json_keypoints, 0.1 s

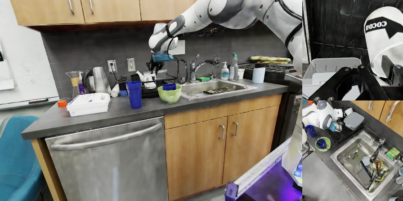R 866 -22 285, 41 -3 -91, 14 99 4, 32. Camera -64 558 434, 82 -47 -31, -52 -85 -8
{"arm": {"points": [816.5, -18.7, 394.9, 861.9, -47.3, 284.5, 869.2, 3.9, 286.4]}}

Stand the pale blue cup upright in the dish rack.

{"arm": {"points": [810.3, -23.4, 419.7, 855.7, -48.3, 308.4, 862.6, 2.8, 311.8]}}
